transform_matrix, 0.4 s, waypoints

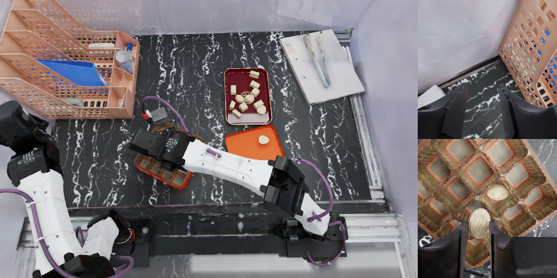R 226 141 103, 46 17 -87, 39 -92 2, 24. L 259 518 245, 47 78 -42, 88 -46 13, 40. Camera -10 23 894, 34 0 -94, -1 -100 -1
right matrix: 0.796 0.388 0.464 0.226 0.349 -0.921 0.172 0.141 0.495 0.025 -0.869 0.103; gripper: 0.024
left matrix: 0.091 0.877 0.471 0.259 0.428 -0.462 0.777 0.518 0.899 0.130 -0.417 0.245; gripper: 0.040

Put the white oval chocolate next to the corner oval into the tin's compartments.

right matrix: 0.799 0.398 0.450 0.222 0.354 -0.917 0.182 0.144 0.485 0.014 -0.874 0.100; gripper: 0.014
